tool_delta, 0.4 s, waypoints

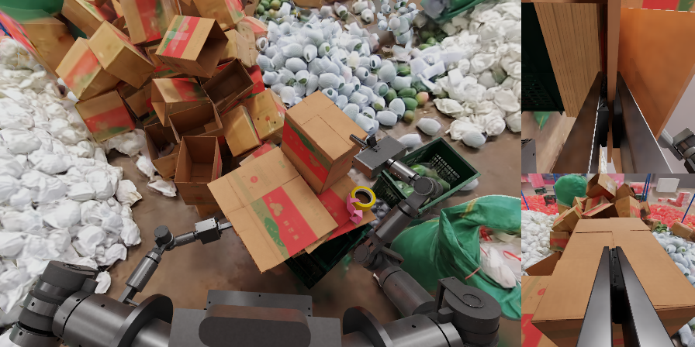R 347 918 668, -54 27 80, 83 0 56, 0. L -103 1296 477, 95 0 32, 0 -100 0, 2. Camera 2031, 1 87 49, 100 -1 0

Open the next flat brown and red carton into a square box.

R500500500500500500500 L500546502503500499498
